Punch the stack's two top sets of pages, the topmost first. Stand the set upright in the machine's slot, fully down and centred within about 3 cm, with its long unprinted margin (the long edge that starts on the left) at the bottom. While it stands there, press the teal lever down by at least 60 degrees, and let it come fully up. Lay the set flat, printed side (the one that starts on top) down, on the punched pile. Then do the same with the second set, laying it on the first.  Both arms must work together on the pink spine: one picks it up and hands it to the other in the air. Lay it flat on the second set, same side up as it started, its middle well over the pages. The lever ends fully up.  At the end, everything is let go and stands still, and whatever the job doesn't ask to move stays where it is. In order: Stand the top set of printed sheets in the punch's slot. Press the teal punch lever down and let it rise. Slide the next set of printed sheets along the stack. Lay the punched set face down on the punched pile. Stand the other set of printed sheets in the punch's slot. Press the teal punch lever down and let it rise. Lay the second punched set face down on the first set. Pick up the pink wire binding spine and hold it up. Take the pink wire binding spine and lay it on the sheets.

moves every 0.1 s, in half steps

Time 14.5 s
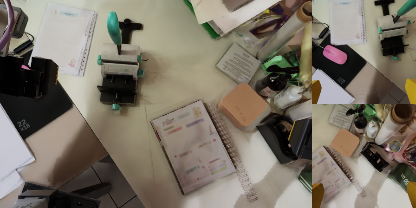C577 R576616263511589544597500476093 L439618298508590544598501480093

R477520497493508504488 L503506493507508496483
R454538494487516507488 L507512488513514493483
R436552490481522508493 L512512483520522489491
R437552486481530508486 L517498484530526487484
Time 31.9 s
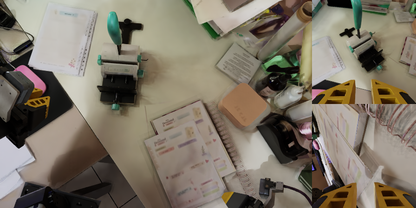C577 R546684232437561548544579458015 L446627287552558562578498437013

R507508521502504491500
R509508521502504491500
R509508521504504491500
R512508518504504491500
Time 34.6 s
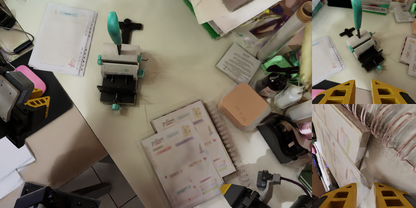C577 R546686236440563549547578458015 L446627287552558562578498437013

R505498505
R505498505
R505498503
R505498503
R505500503
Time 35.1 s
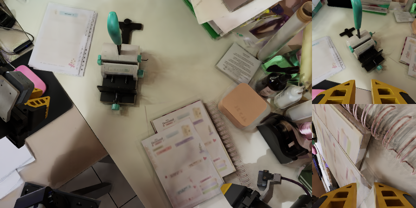C577 R546685237440563550547578458015 L446627287552558562578498437013

hold
hold
hold
hold
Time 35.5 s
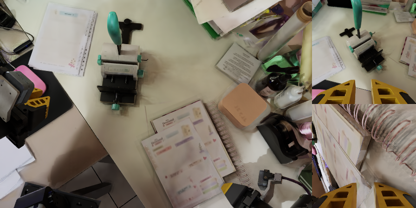C577 R547685237440563550547578458015 L446627287552558562578498437013

R501502498500500500485
R501504498500500500485
R501498498500500500495
R501490496500500500495
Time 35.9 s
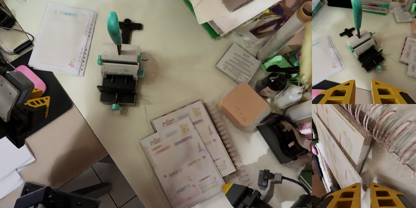C577 R547685237440562551546578458006 L446627287552558562578498437013

R500464500500498500495
R494438501500498502495
R488402509507498511495
R478380511508498525496
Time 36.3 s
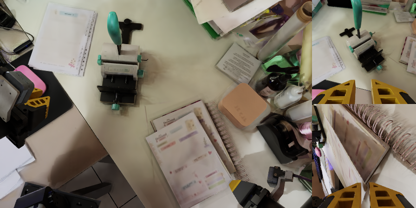C577 R550676240443561555549579463004 L446627287552558562578498437013

R466366520511498540496
R457356528520496549497
R459394518513496540498
R466434504507498531499
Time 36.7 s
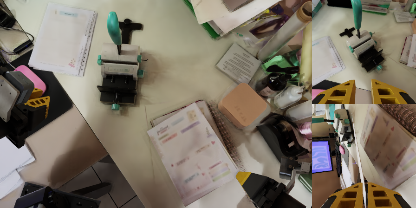C577 R548659246434547559538588472001 L446627287552558562578498437013

R472470494499500523500
R477484491497500515500
R482490492496498511500
R484492491496498511500
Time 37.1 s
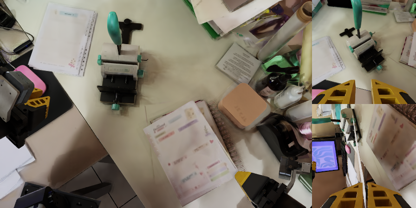C577 R547656246432543560533590472001 L446627287552558562578498437013

R486494491496498509500
R490496494497500505500
R493500496
R495502497
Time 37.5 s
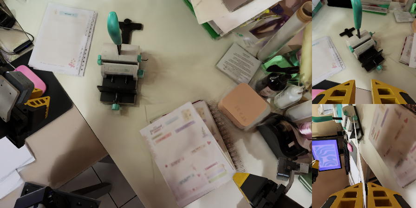C577 R545655245431542559531591472001 L446627287552558562578498437013

hold
hold
hold
hold
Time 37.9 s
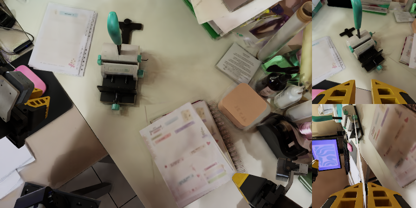C577 R545656245431542559531591472001 L446627287552558562578498437013

hold
hold
hold
hold
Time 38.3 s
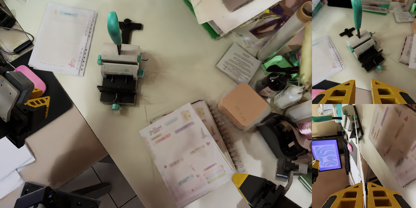C577 R545656245431542559531591471001 L446627287552558562578498437013

R490474517511490495500
R477446534524482488500
R471422550535476484500
R480408564544480479500
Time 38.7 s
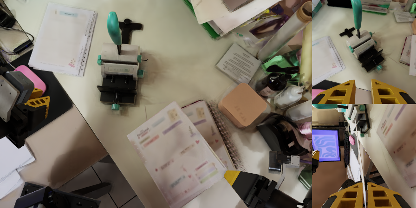C577 R539649247426541553537591482001 L446627287552558562578498437013

R484410572547480481500
R484414573547480483500
R483416576549480482500
R483416576553480481500
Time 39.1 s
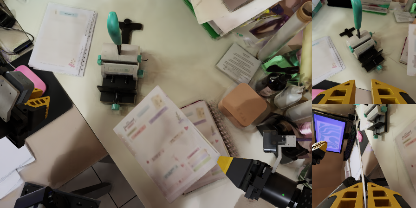C577 R533639255421537549543590503001 L446627287552558562578498437013

R481420578555478481500
R482420580557478481500
R480430583557476481500
R478440583557476481500
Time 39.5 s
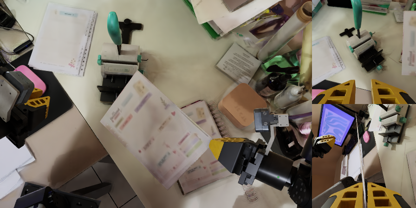C577 R528631263416533544547584526001 L446627287552558562578498437013

R478450581559474478500
R477454579561474478500
R479458577564474477500
R478462575566472476500
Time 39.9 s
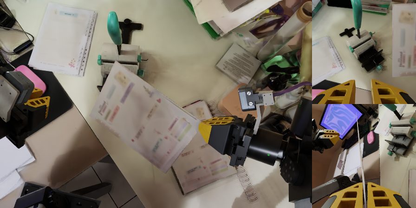C577 R522628271412531536546576546001 L446627287552558562578498437013

R480464572568472476500
R479466570571472477500
R479468569571472477500
R477470567571472477500
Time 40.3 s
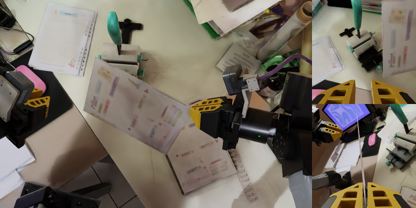C577 R518625278410531530543560567001 L446627287552558562578498437013

R476472571569472478500
R475476569567472478500
R474484572565472479500
R472490572561472478500
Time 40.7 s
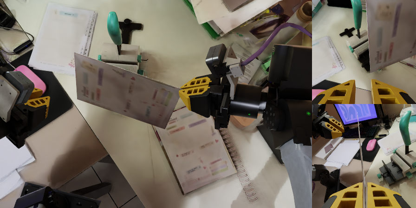C577 R513622286408530524535541584001 L446627287552558562578498437013

R470496581558472476500
R469502589558472476500
R474518590552476478500
R480532581543482480500
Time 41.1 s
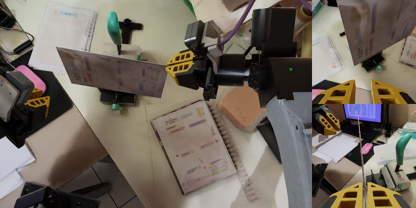C577 R506621298407532516522515596001 L446627287552558562578498437013

R486538571535486482500
R494528553527492485500
R495524550526494488500
R496522546524496488500
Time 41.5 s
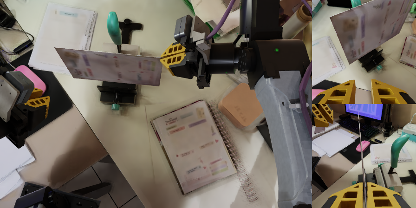C577 R504625304407534514517507598001 L446627287552558562578498437013

R495522550522496491500
R497524548521496491500
R498522546519498492500
R500520543519498492500
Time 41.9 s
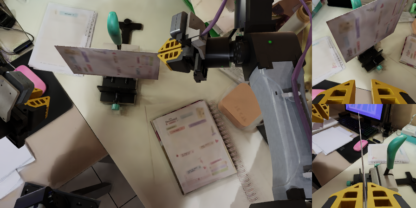C577 R503627307407535513515504599001 L446627287552558562578498437013

R497518542518498490500
R497518542519498492500
R498518537516498490500
R501518533515500492500
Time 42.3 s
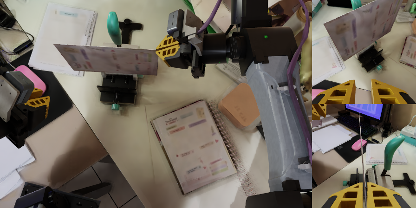C577 R502628309407535512513501599001 L446627287552558562578498437013

R503514530515500492500
R502514528513500493500
R504514528513500493500
R504514528513502493500
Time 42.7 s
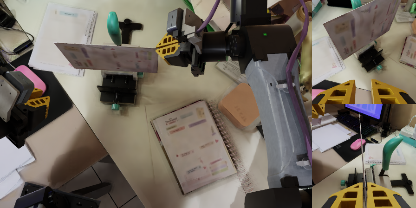C577 R502629311408536513513499599001 L446627287552558562578498437013

R503512522509502494500
R503508514507502496500
R501502512506500499500
R500498508506500499500
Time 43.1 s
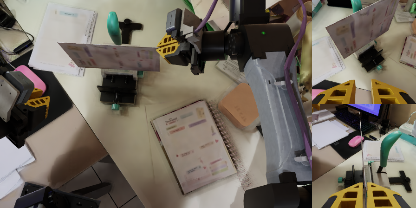C577 R502631312409538513513497599001 L446627287552558562578498437013

R500496508
R501496504
R499496502
R499496502
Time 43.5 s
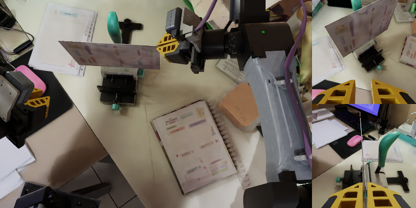C577 R502630313409538514513496599001 L446627287552558562578498437013

hold
hold
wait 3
R503508503500502502500
R504516509501502504500
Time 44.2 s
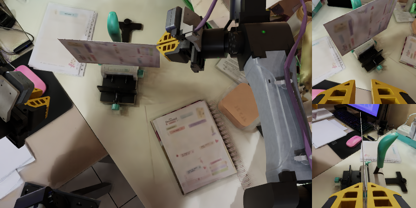C577 R502630313409538515513493599001 L446627287552558562578498437013

R507522511499504506500
R505526505495504505500
R506526501495502505500
R506522499
